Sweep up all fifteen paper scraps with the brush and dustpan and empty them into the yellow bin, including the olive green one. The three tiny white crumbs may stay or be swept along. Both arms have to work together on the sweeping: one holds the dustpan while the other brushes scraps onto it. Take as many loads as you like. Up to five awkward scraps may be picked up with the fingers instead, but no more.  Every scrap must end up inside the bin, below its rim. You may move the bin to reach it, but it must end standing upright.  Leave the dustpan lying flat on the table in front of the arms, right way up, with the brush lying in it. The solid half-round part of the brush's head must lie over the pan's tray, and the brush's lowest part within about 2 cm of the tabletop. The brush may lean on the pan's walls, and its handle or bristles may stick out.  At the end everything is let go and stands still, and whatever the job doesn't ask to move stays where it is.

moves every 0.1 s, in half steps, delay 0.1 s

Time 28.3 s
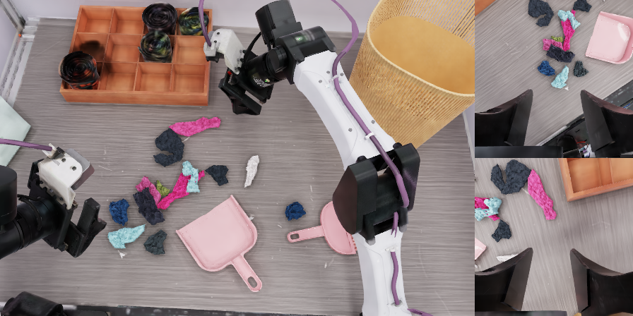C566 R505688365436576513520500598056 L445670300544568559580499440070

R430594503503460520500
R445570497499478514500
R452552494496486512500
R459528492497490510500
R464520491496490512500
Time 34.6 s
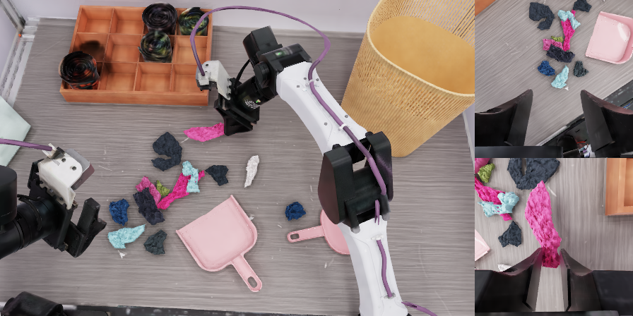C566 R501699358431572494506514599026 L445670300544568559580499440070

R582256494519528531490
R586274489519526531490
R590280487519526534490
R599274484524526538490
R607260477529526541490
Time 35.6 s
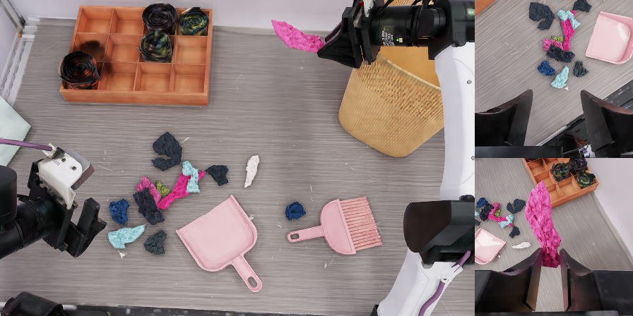C566 R545638364419543540545503589026 L445670300544568559580499440070

R664380490543514529490
R661422495538512526490
R656458498532512521490
R628490498521508518490
R610504499515508514490
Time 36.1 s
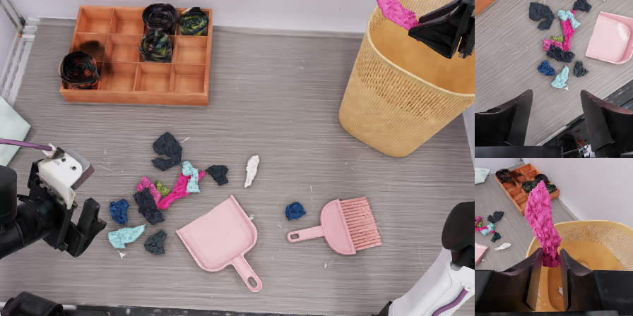C566 R581630367424525560562500579026 L445670300544568559580499440070

R574506498510504510490
R548500493507502508490
R522482487509498504490
R506470485513496502490
R500464483514494501490
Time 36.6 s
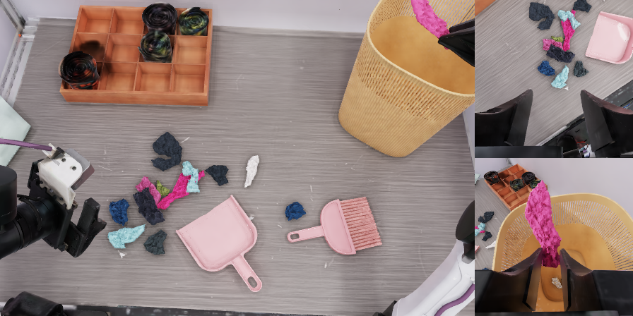C566 R595637369427523564567506574026 L445670300544568559580499440070

R498462483514494501490
R499460482514494501490
R497460480514494501490
R498462483513496500490
R499466484511498498490
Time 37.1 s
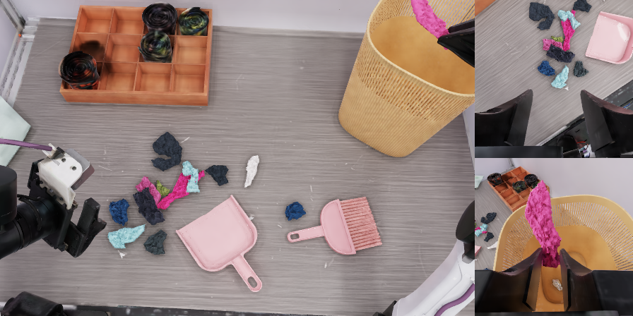C566 R595636368425520563565506575026 L445670300544568559580499440070

R497470488510498497490
R496474489508500496490
R493480492505500496490
R496488495
hold
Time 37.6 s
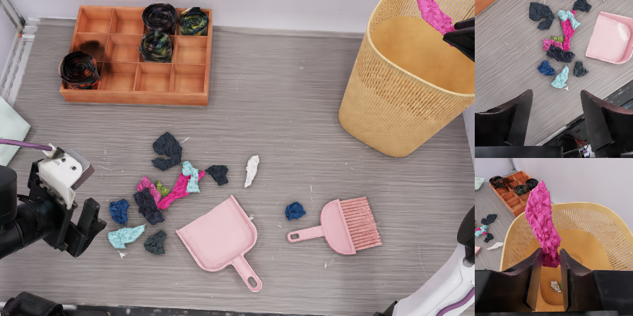C566 R594632367425518563565502576026 L445670300544568559580499440070

R502510504
R502512504
R502512504
R502512504
R504512505
R504512505
R504512505
R504510505
R505510504
R505510504
R505510504
R502510504
R500506503
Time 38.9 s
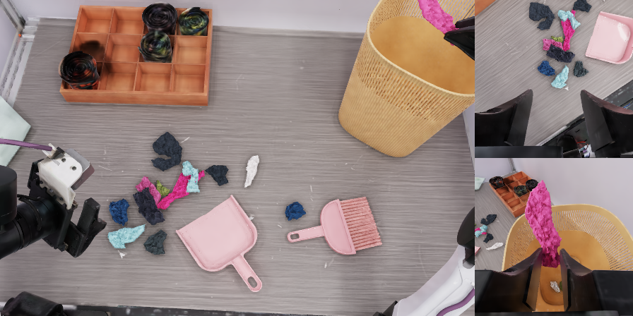C566 R594631366425518563565501576026 L445670300544568559580499440070

hold
hold
hold
R501500498500500500523
R501498498500500500523
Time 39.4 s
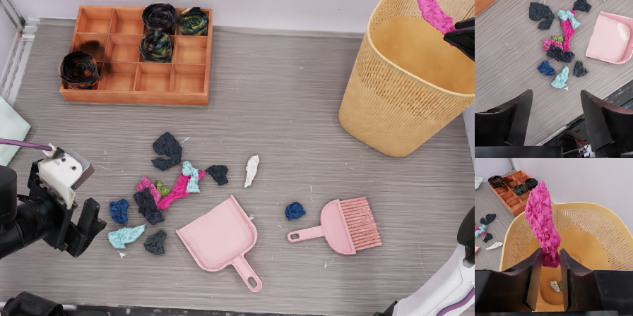C566 R595632367425518564565502576026 L445670300544568559580499440070

R498498499500500500522
hold
hold
hold
hold
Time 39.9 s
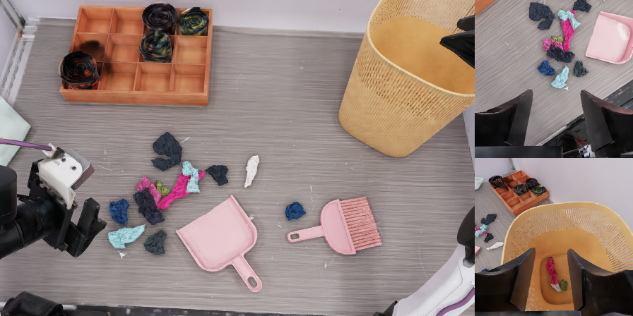C566 R595632367425518564565502576048 L445670300544568559580499440070

R492492487502498501500
R482484474500498503500
R460474440492504504500
R437456406487510500500
R415438377484522488500
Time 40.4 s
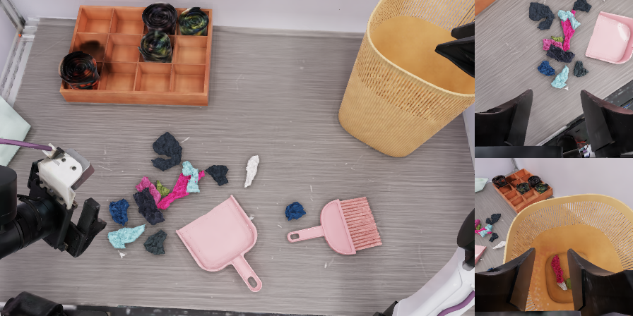C566 R593636363425520563565510575048 L445670300544568559580499440070

R400430366482528477500
R388470369474534468524
R392518380463540465524
R413584406452546467518
R434624428449550467500
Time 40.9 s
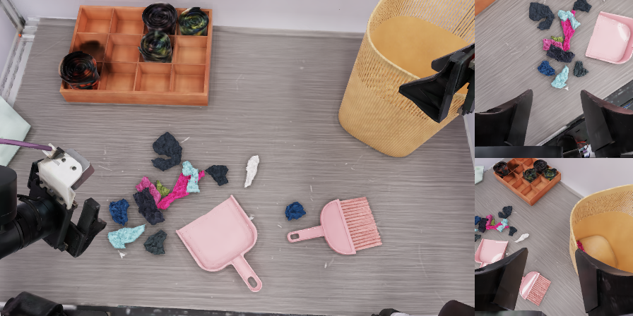C566 R571628338438539569576507565071 L445670300544568559580499440070

R451652451448550469500
R461660466453550470500
R466654472460550470500
R465646474467552471500
R460638470471550471500
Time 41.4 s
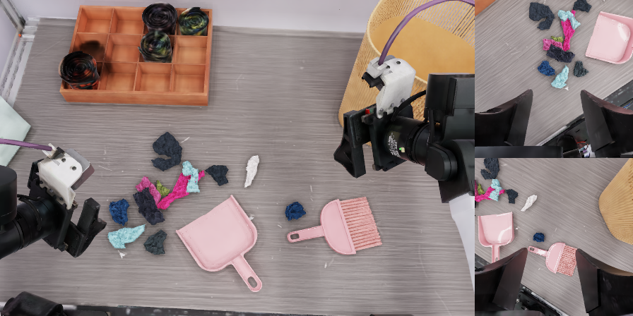C566 R554659323461574555588512547071 L445670300544568559580499440070

R453632470475548474500
R449630475479542477500
R443638480483536480500
R453632493488524486500
R463616503494514491500
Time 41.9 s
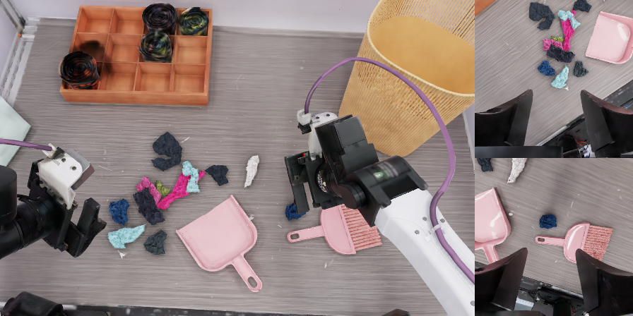C566 R542688312483591539595505532071 L445670300544568559580499440070

R481580509499508494500
R492556507499504494500
R495528506
R497514508
R497506508507502498500
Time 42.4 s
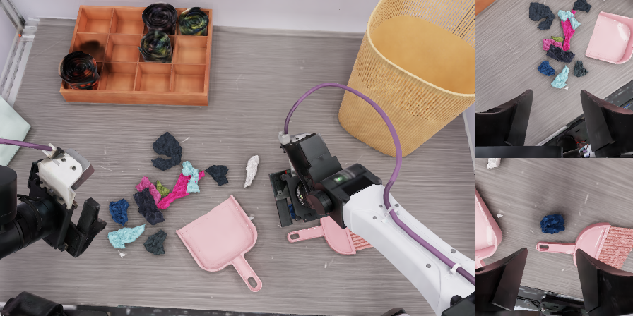C566 R540702309488594531596502529071 L445670300544568559580499440070

R498504509507502498500
R500506507507502498500
R500506507506504499500
R501504506
R499500504
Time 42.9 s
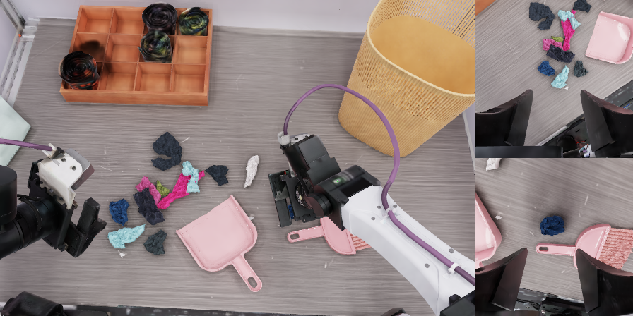C566 R540703310489594533596501529071 L445670300544568559580499440070

R499498504
hold
hold
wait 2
R493508512503498502500
R487516528508498503500
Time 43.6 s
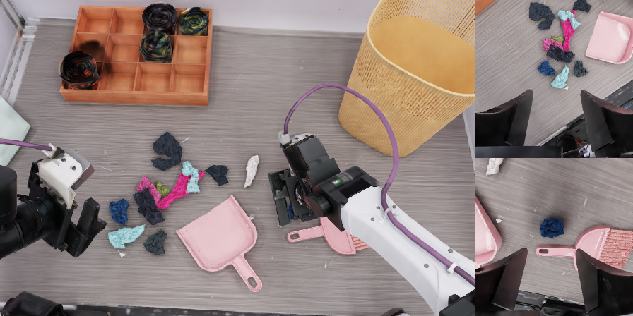C566 R539703311489593535596501528071 L445670300544568559580499440070

R485530531508498503500
R487540530
R492544521
R494540518
R497536518502498501500
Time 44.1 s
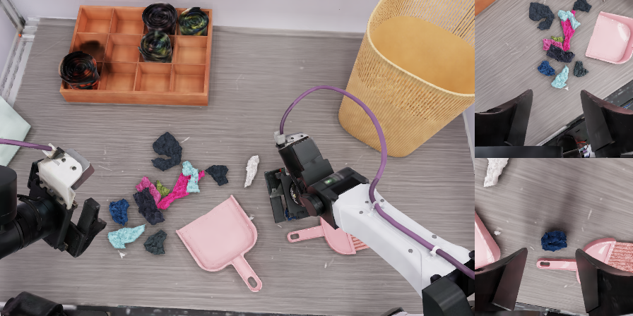C566 R538709314488593536596501528071 L445670300544568559580499440070

R498534516
R503532510498498499500
R506532502495498496500
R506522499
R504514501
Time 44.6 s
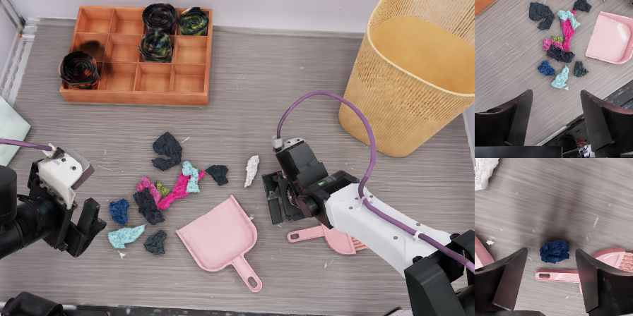C566 R537715314489593535596501528071 L445670300544568559580499440070

R504508501
R505504504
R505504504498498499460
R506504502498498499460
R504504501498498499460
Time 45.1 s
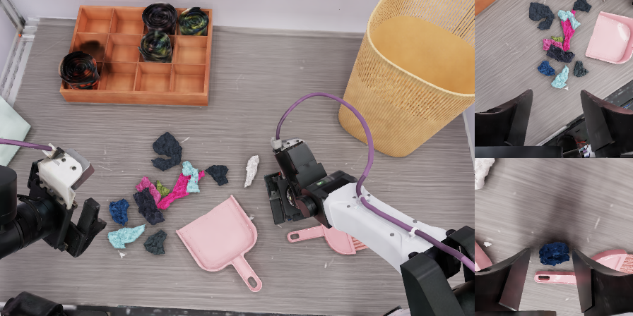C566 R538716314489593535596501528050 L445670300544568559580499440070

R498504499497498500463
R498504499497498500463
R498504499497498500463
R510492483491498496490
R521480465484498491490
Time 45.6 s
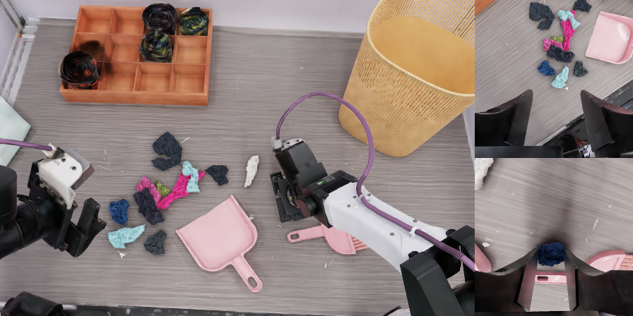C566 R538716315489593535596500529038 L445670300544568559580499440070

R531436468484498491490
R538394476487500490490
R544346508502502497490
R545318536516504502490
R553314542519506504490
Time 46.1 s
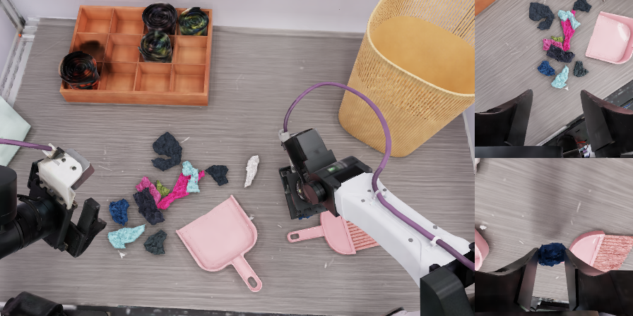C566 R543704314494595531596498527038 L445670300544568559580499440070

R558322536518506503490
R558328526515506504490
R555326521516506505490
R554322518518506506490
R554322518521506508490
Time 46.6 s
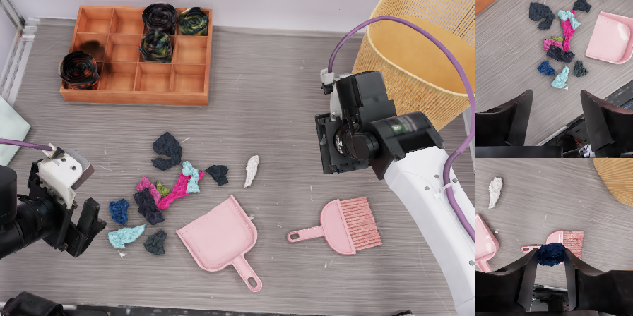C566 R554672327494589545598497519038 L445670300544568559580499440070

R556328519521506508490
R557340520521506508490
R561350532522504507490
R562354541527504507490
R576378569530504507490
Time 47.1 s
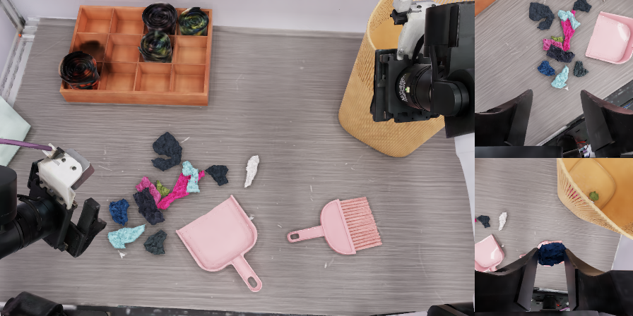C566 R568639337495578563599498510038 L445670300544568559580499440070

R588402593532506507490
R593458606524506505490
R591498612516506505490
R571522592509504504490
R558516580510504503490
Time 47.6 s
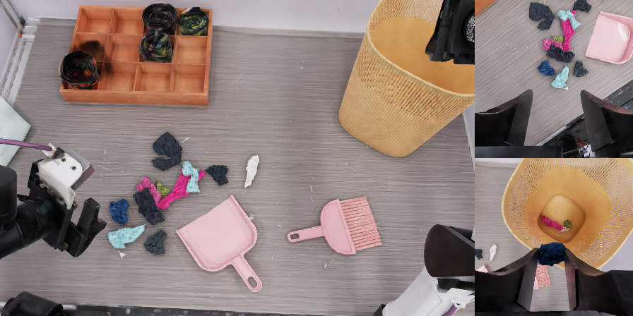C566 R589631357501569572600499500038 L445670300544568559580499440070

R536494552513502502490
R522476534517500500490
R505464516517498500490
R496460509516498499490
R492462507514496501490
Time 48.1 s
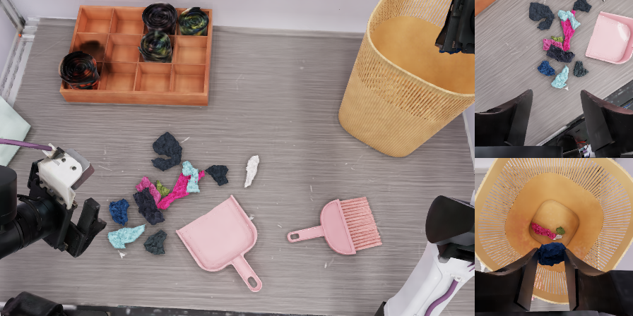C566 R597637366503570571600500496038 L445670300544568559580499440070

R491464506513496500490
R492466504512496501490
R491468506512496501490
R490474503509498502490
R493484500
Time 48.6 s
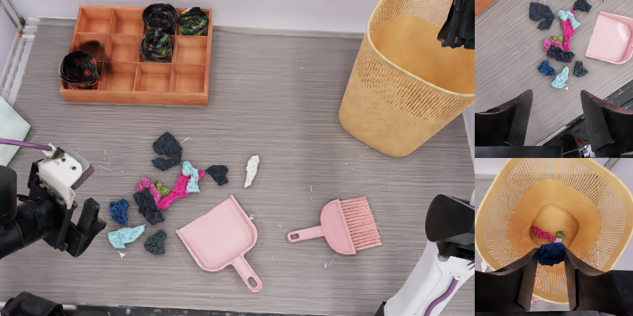C566 R597634366502567574600500497038 L445670300544568559580499440070

R496490499
R498494499
R500502497
R500510497
R500510497
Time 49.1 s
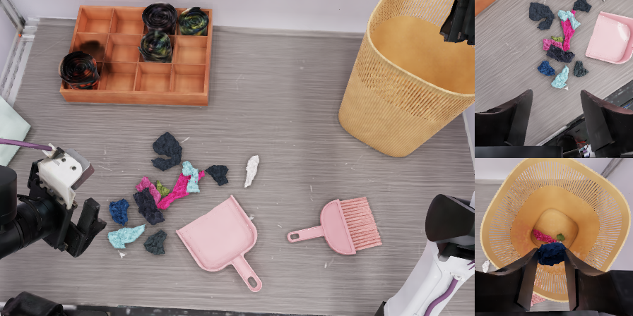C566 R596631367502565576600500497038 L445670300544568559580499440070

R500510497
R500508497
R501508498
R498508499
R498506499
hold
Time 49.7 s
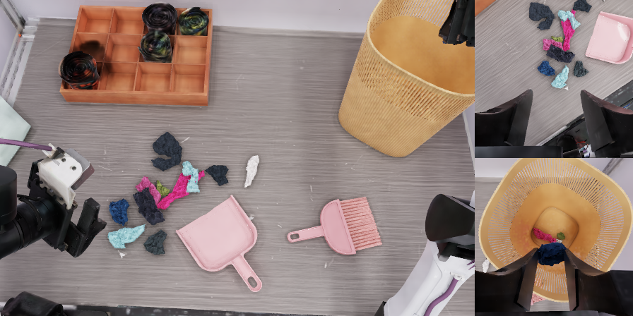C566 R596633366502566575600500497038 L445670300544568559580499440070

hold
hold
R501498498501500498526
R501498498501500498526
R501498498501500498525
R503484500507500498500
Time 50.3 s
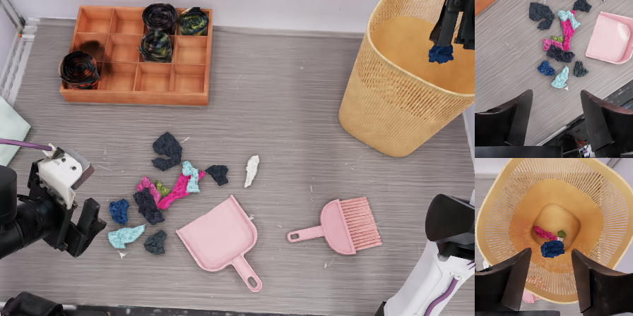C566 R596635366501568573600501497061 L445670300544568559580499440070

R502478501507500498500
R502478501507500498500
R500476500507500498500
R490482483502490494500
R479490467496480489500
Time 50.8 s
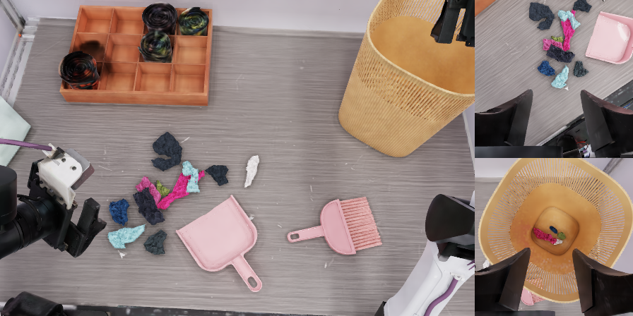C566 R596633367502566575600501497063 L445670300544568559580499440070

R450480430493464480500
R419466398491450471500
R388474369487436463500
R372482360487428458500
R374528367479422455486
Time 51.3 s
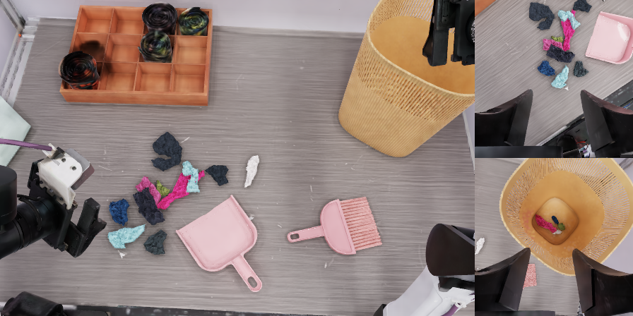C566 R585627353495568573598488518063 L445670300544568559580499440070

R383566379473422453486
R398612399465420449489
R407638414464418448500
R419656428463418450500
R424660438466418452500
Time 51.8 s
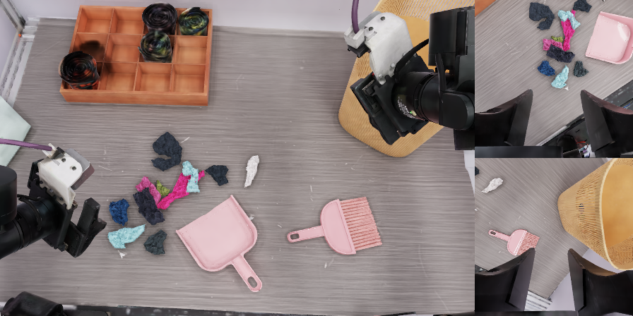C566 R560640329480581554570473566049 L445670300544568559580499440070

R431658446469420455500
R433658446472420457500
R437660441474420458500
R439660435473420460500
R440654433474422461500
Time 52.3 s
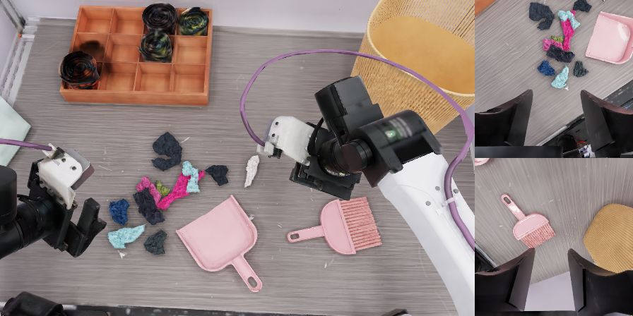C566 R546672315483596523522481596049 L445670300544568559580499440070

R440652433475426464500
R456646442475442469500
R475638449477458473500
R501602458479478477500
R514574461481488481500
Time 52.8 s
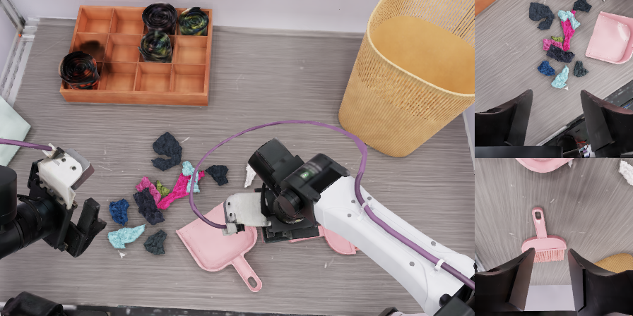C566 R535697303494600505482494598049 L445670300544568559580499440070

R516546472485492486500
R516532475487494488500
R515524479487494488500
R515522479487494488500
R517522478487494488500
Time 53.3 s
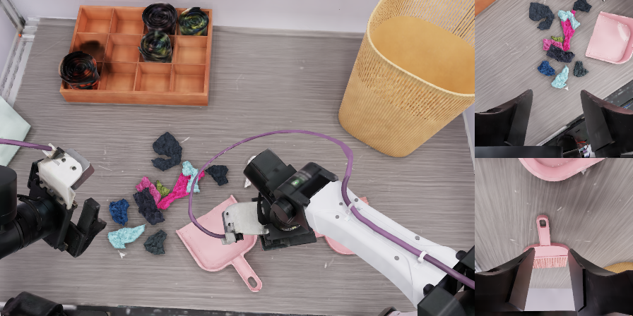C566 R535702301496600503480496598049 L445670300544568559580499440070

R517522478487496488500
R517518478488496489500
R514512481492496491500
R511504486495498494500
R507500490496500495500
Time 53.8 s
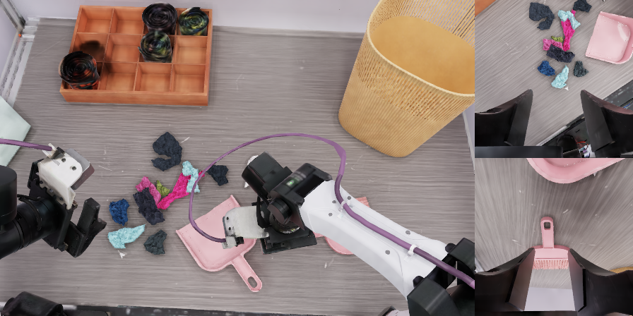C566 R536705300499600499478500598049 L445670300544568559580499440070

R505500494
R502500497
hold
hold
hold
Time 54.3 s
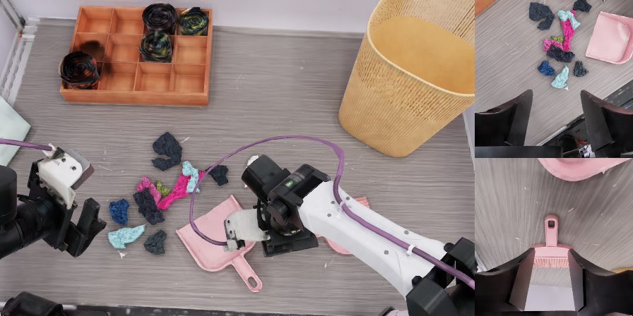C566 R537705299502600498477502597049 L445670300544568559580499440070

hold
R490512510504498505495
R482524517508496509495
R484542515508496509500
R486556512507496508500
R488552509505496506500
R488546509506496505500
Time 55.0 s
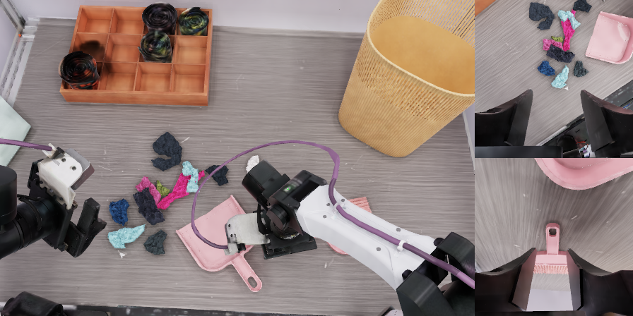C566 R538711298502600498477503597045 L445670300544568559580499440070

R489536512506496505500
R489530512506496505500
R494526508502498504500
R498524503502498501500
R498516503
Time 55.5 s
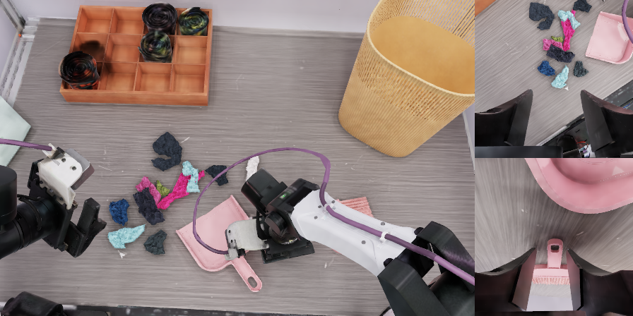C566 R538717297502600497476503597045 L445670300544568559580499440070

R496512505
R496510505
R498510506
R496510505500498503460
R496510505500498503460
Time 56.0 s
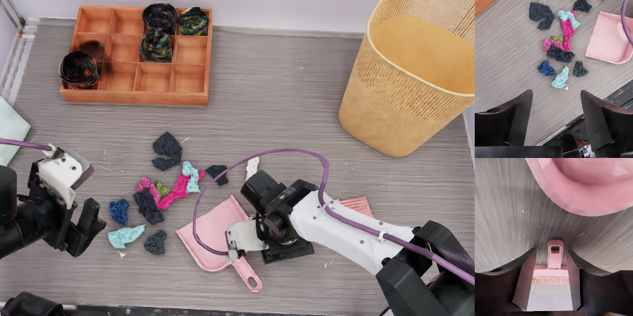C566 R538717298503600498476503597039 L445670300544568559580499440070

R499510502500500503467
R502510494496500502481
R502510494496500502481
R502510494496500502481
R502510494
R502510494
R502510494
R502510494
R511490478490502497490
R521472465483506492490
R503434472487518500490 L517490518504488485500
R483396482491532508490 L533480532506476472500
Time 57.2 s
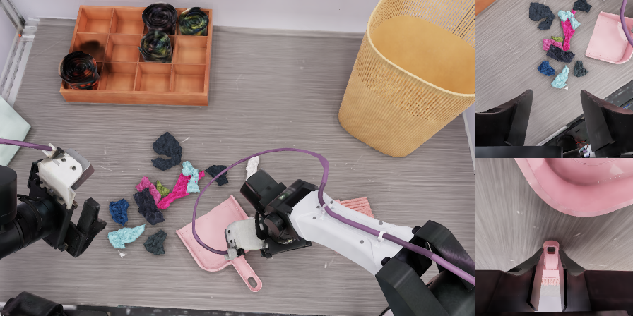C566 R538717297504600497476504597020 L445670300544568559580499441070

R432366522506548532490 L577480537505466449500
R394352549519558551490 L613486536504464434500
R378354557520564567490 L645494523499466417500
R376360557520566574490 L660486519496464405500
R376362560516568579490 L663482509494464401500
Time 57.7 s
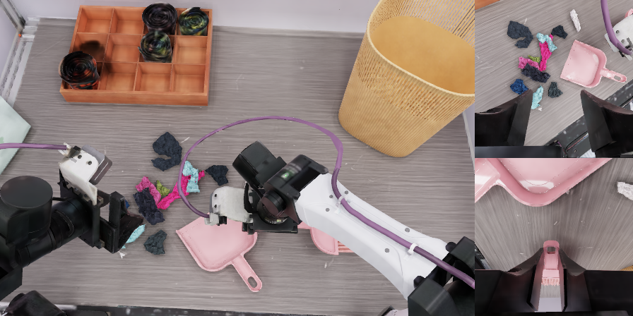C566 R526699303485599503502497600020 L463671301556555562582475448070

R374356569518568583490 L660476499491466398500
R378350574518566583490 L642482490488470409500
R384344576521562583490 L621486485485474419500
R403352567519552571490 L591488485489478437500
R417360558520542564490 L569494481491484451500
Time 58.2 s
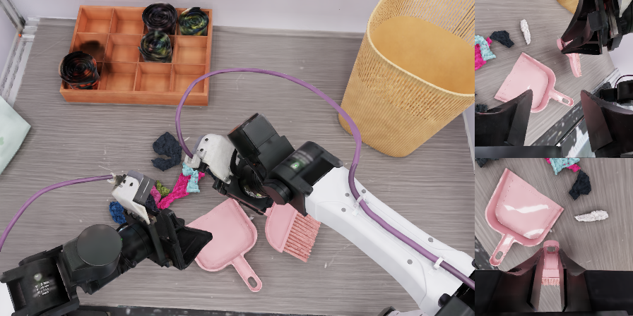C566 R509684312456587521539498592020 L491677294570535562567438459070

R441382543519528549490 L541506485495490474500
R459400532518514536490 L521516485497496488500
R471412523517508528490 L506512495499496494500
R476416519518504523490 L500510497
R476420519518502523490 L496506502
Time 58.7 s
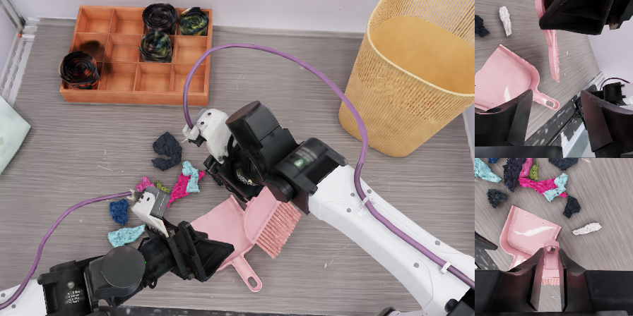C566 R503677316448580529552502586021 L499680290573530561561430463070

R477422518518502523490 L498504503
R478428516517500520490 L495506504
R484446511511500516490 L495506504
R491476506504500508490 L496506502
R497504500 L499504502
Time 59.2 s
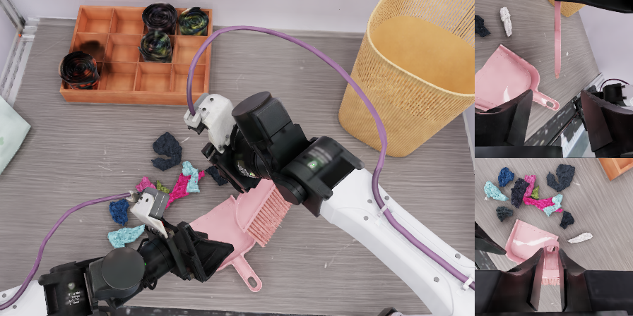C566 R500666318441572537553500585021 L499680290573530562560429463070

R501518498
R502518497
R504518498
R504518498
R504516498
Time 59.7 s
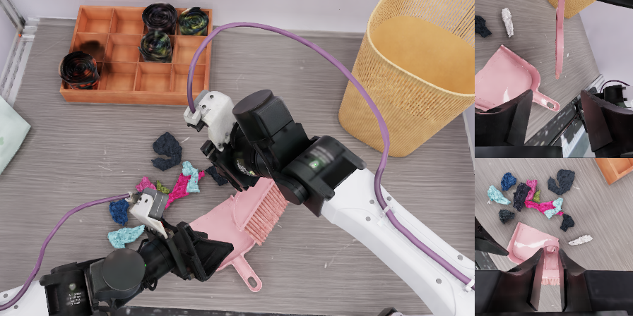C566 R500665318440571537553501585021 L499681290572529563561429464070

R503516500
R504516498
R504516498
R504514498
R502510497
R501508498
R501504498
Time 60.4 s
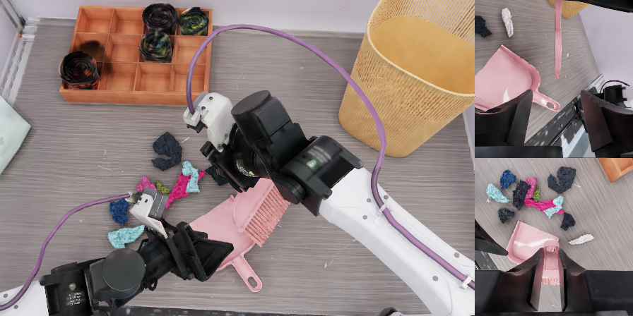C566 R500667318440572536553501585021 L499681290572529563560429464070

hold
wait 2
L512492504502502497500
L526484509503506492500
L537488520503506492500
L546486529504506491500
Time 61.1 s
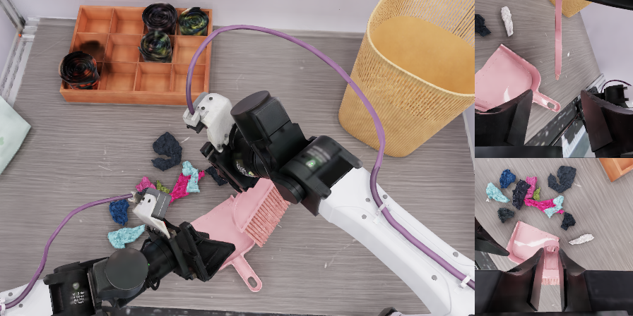C566 R500667318441572536553501585020 L500682290572530562561429463070

L547480540504502491500
L551470545507502488500
L553462547508502486500
L551464545510502487500
L548470546507500490486
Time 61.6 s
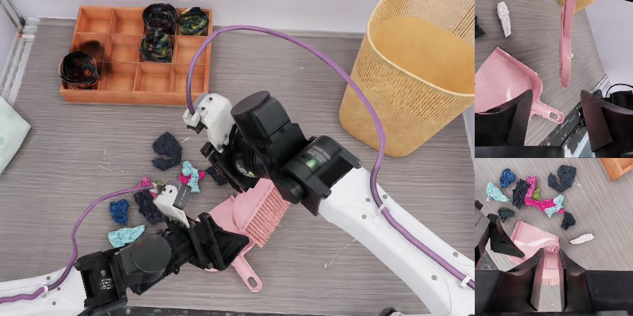C566 R500667318441572536553501585020 L506688295572533561562430465070

L547474545509500492486
L541476543508500493482
L531482538505498496491
L523476529505500496494
L518470523506500495500
